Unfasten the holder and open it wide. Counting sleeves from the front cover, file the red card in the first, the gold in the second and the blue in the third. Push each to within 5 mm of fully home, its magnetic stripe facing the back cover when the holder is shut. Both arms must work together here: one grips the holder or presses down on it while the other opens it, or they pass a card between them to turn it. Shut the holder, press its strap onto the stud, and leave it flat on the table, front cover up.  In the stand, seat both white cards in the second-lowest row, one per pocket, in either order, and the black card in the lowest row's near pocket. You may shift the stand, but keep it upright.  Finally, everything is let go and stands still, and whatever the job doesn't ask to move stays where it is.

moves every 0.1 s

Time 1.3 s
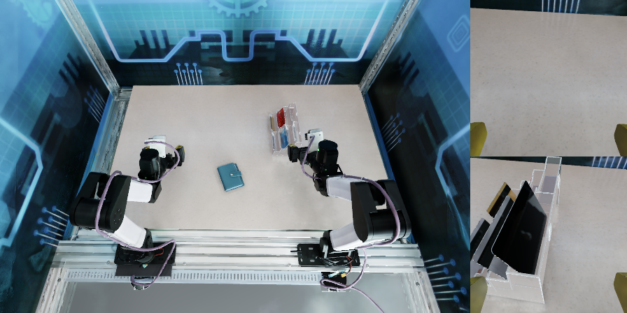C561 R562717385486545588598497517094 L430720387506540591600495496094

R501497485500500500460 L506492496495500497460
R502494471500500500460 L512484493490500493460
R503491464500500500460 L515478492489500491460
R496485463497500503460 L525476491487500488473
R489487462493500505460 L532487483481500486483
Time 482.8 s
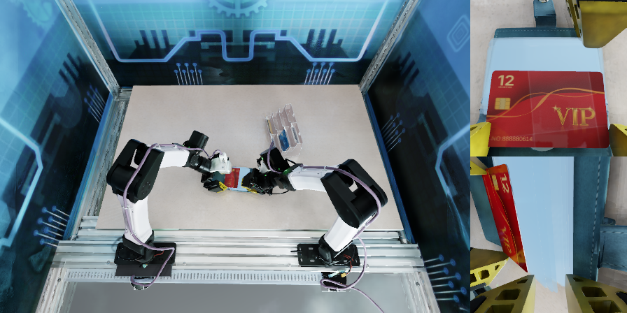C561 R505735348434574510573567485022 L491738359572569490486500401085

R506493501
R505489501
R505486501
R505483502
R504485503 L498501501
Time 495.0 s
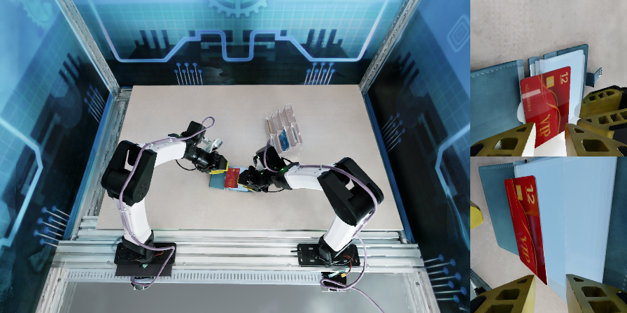C561 R501734351433573513572568487022 L488731363570571490570430488023

R501502498 L498520499496497506500
R501502498 L499517499497498505500
R501502498 L500510499499499503500
R501502498 L501504500
R501502498 L501502500
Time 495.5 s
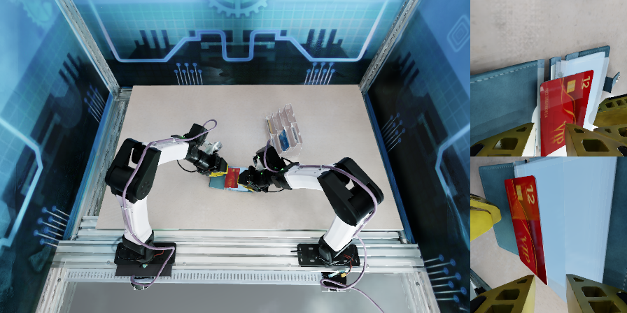C561 R501734351433573513572568487022 L487735363566574489574433492023

R501502498
R501502498
R501502498
R501502498
R501502498
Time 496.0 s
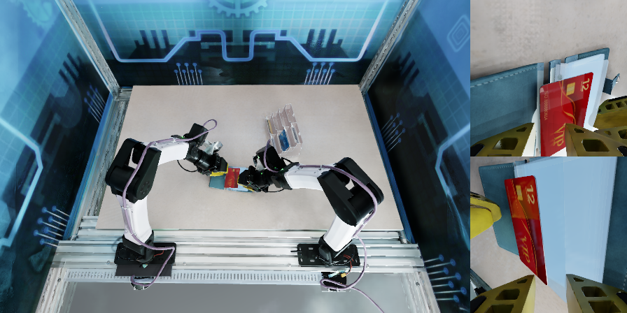C561 R501734351433573513572568487022 L487735363566574490574433492023

R501502498
R501502498
R501502498 L500501498
R501502498 L498504495499500500492
R501502498 L497507491499500500492
R501502498 L498508491499500500495
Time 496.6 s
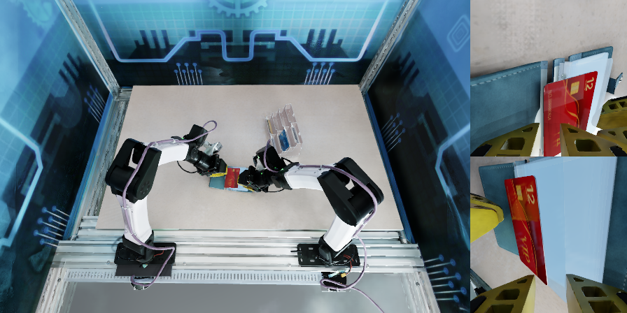C561 R501734351433573513572568487022 L487737362566574490574433492015

R501502498 L501507494
R501502498 L503502499
R501502498 L502501501
R501502498 L502501499
R501502498 L504501498
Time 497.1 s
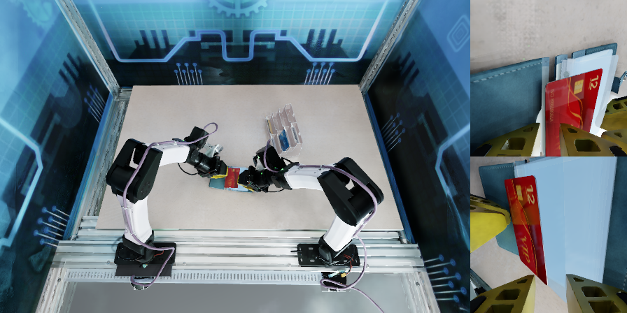C561 R501734351433573513572568487022 L488738362566574490573433491015

R501502498 L506501498
R501502498 L507501498
R501502498 L507501499
R501502498 L507499500
R501502498 L508498501
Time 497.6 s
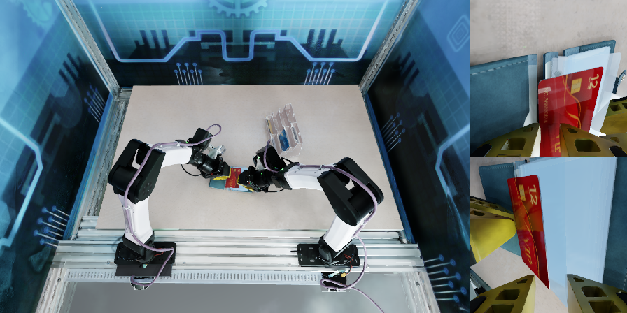C561 R501734351433573513572568487022 L491738360566574489574433491015

R501502498 L509497502
R501502498 L509496502
R501502498 L511495503
R501502498 L510495503
R501502498 L513495503
